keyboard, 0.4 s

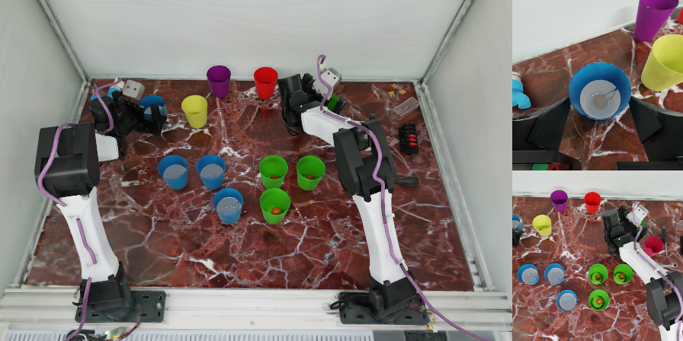R 215 840 740, 68 32 66, -70 -2 72, 90. L -314 861 727, 38 27 89, 92 0 -40, 90. Camera 923, 0 86 52, 100 -1 0

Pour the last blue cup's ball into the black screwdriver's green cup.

R> d2 w1 x8 L> d1 f1 w2 x7
